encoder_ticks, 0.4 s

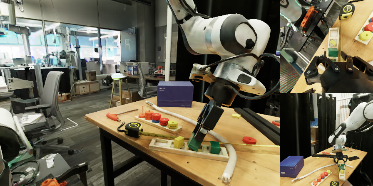R joints 0 27 -11 -111 11 108 37, 477 -62 48, -45 21 -87, 76 59 -26, 62. Camera 78 -301 271, 61 76 -21, 78 -63 -2
2045,2354,1922,780,2178,3281,2470,62

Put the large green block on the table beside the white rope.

2045,2354,1921,780,2178,3281,2470,18
